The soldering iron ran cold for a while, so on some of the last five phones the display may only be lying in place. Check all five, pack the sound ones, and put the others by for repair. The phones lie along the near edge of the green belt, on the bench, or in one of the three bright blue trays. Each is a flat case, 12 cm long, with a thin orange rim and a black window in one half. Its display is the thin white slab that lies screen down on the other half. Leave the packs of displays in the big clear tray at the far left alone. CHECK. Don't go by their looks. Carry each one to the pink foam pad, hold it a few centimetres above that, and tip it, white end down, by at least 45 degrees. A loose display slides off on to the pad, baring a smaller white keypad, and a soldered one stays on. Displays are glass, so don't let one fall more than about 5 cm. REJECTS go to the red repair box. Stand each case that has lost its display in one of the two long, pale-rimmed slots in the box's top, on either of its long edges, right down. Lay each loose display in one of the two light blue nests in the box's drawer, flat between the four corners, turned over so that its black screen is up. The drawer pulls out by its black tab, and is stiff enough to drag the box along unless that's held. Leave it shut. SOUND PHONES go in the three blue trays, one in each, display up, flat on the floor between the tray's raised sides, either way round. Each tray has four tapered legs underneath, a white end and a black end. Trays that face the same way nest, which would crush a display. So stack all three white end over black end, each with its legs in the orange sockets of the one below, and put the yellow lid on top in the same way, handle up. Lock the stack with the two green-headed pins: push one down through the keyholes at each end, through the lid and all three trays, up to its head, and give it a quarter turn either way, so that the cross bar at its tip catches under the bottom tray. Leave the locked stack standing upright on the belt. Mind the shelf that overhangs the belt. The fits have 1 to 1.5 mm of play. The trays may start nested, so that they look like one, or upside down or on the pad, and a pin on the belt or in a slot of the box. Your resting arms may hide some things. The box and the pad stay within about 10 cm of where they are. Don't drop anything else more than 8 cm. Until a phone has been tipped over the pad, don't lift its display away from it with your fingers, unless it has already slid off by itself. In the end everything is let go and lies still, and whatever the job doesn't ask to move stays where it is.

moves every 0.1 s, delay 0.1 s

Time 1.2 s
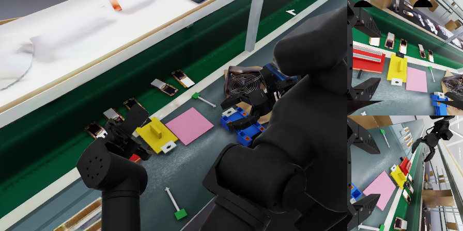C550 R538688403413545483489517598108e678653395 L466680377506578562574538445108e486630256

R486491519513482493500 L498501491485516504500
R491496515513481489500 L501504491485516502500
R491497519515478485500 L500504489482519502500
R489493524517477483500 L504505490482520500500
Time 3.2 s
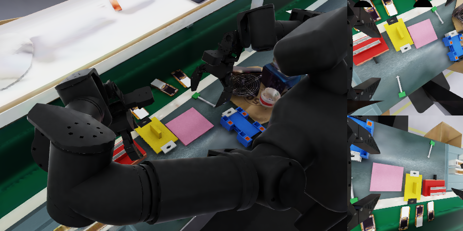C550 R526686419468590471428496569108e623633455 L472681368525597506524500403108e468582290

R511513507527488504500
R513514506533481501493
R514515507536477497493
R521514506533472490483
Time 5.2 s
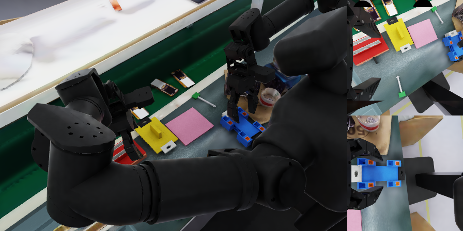C550 R564695409522593469419500441074e623601460 L472681368525597506524500403108e468582290

R500502499
R501505499
R502511499
R503516499
R503518498
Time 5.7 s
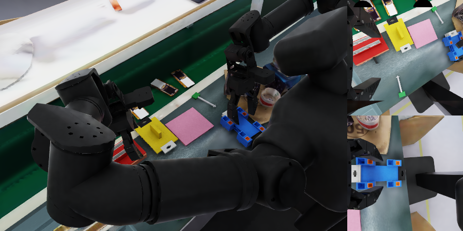C550 R565698409521593469419499441074e622602461 L472681368525597506524500403108e468582290

R503518497
R502513497
R502509498
R500504500500500500467
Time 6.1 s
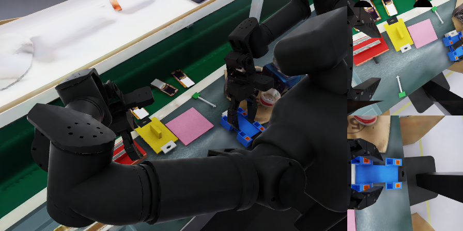C550 R566704408522592469419499441074e621605461 L472681368525597506524500403108e468582290

R500502500500500500467
R500501500500500500474
R500500500500500500488
R500500500500500500488
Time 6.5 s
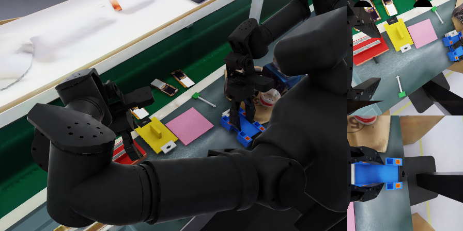C550 R566705408522592469419499441053e621605461 L472681368525597506524500403108e468582290

R500500500500500500488
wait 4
R500498500
R500496500
R500489499
R500484500
R488475491500505501490
R478469482499510502490
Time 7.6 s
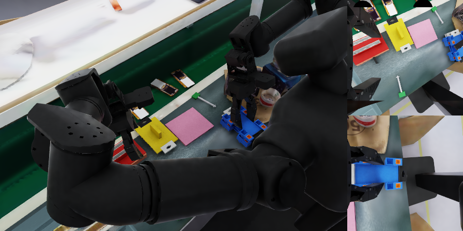C550 R565700407522592468418499442053e622604461 L472681368525597506524500403108e468582290

R466474471497523503490
R459485465495536504490
R459494462495541503490
R461499461495542501490
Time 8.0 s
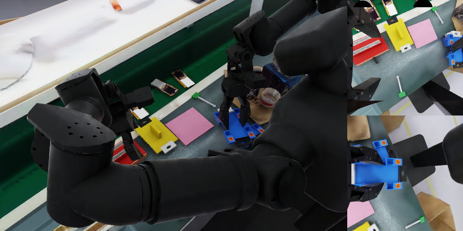C550 R551692396502591458402494480053e622603460 L472681368525597506524500403108e468582290

R463505462496540499490e468526499
R465509463497539497490e456540495
R471511466497535497490
R476510471498530497490
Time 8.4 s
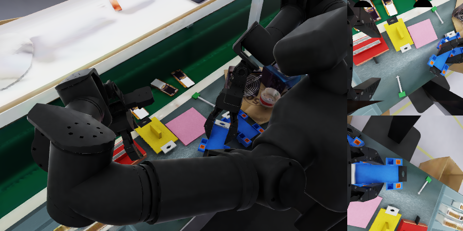C550 R535695383478589461409495540053e610613459 L472681368525597506524500403108e468582290

R479512479499529496490
R481513481500529496490e468546476
R485516484501529495490e474538476
R488519486501529495490e478532478
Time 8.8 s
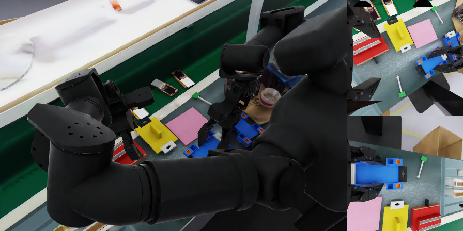C550 R528700376468591473432498574053e597630452 L472681368525597506524500403108e468582290

R492519490501520496490
R499520492500509496490
R499510497500504499490
R501503498
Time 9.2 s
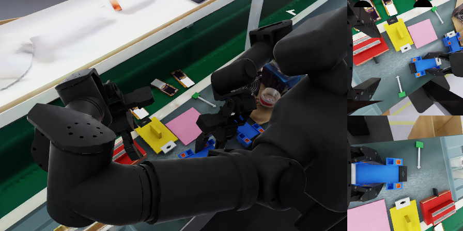C550 R525707373466592483452499588053e592638446 L472681368525597506524500403108e468582290

hold
hold
hold
R501503500
R501506500
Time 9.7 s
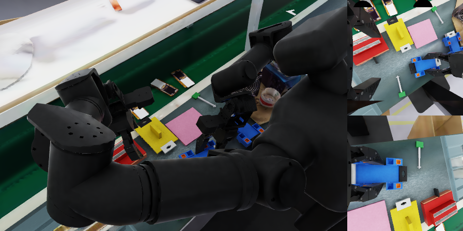C550 R525707373466592483453499588053e592639445 L472681368525597506524500403108e468582290

R501506500
R501505500
R500505501
R501506500
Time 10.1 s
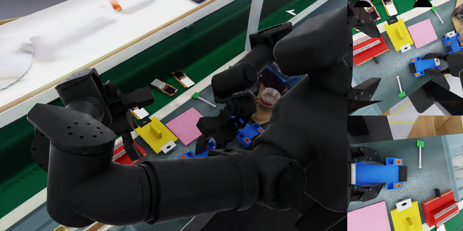C550 R525709373466592483453499588053e592640445 L472681368525597506524500403108e468582290

R501506500
R501504500
R500500500
hold
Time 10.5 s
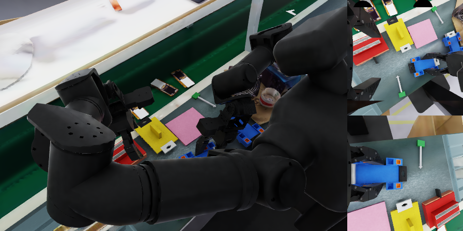C550 R525710373465592483453499588053e593640445 L472681368525597506524500403108e468582290

hold
hold
R500501500500500500525
R500500500500500500525
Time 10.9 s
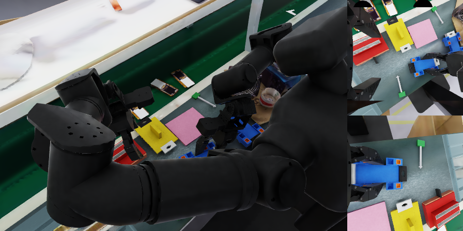C550 R525710373466592483453499588055e593640445 L472681368525597506524500403108e468582290

R501496500500500500521
R502492501500500500509
R502481502
R503472503
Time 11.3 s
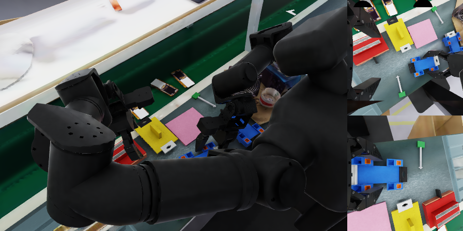C550 R526708373466593482453500588077e593639445 L472681368525597506524500403108e467582290

R502474503 L483507506504499502500
R501481503 L465513512508497505500
R500490502 L446518512516493509500
R498496502 L436519512524490511500
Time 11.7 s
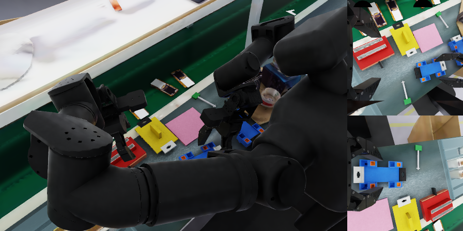C550 R527700373466593483453499588077e592635447 L462684371519597516526511404108e467586288

L433520508529486508500
L433519508530485506500
L432521507529483501489
L432522507528482496489
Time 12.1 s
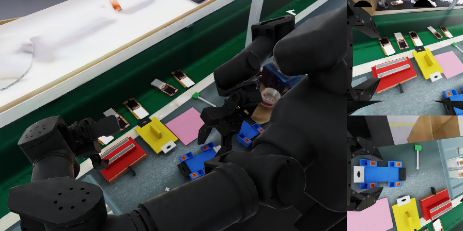C550 R527700374466592483453499588077e592634448 L435691377501582557538552424108e467600277

L433523510526477489483
L437527514524475483487
L455528517519472478485
L471527519514469474490
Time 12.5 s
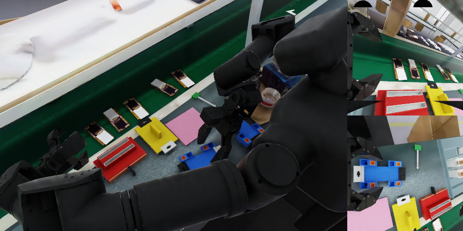C550 R527699374466592483453499588077e592634448 L409696383489555583569565467090e463612288

L494521522508467471488
L509513528505467471491
L522503531503467472491
L526500529499467473494
